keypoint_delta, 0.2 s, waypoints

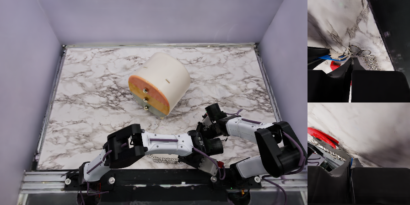R 158 946 310, -60 80 -2, 74 55 -38, 4. L 128 941 263, 9 99 7, -44 10 -89, 4. Camera 965, 0 87 49, 100 0 0

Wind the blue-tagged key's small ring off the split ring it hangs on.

R502501501504503496498498500 L497500504501500484512498506
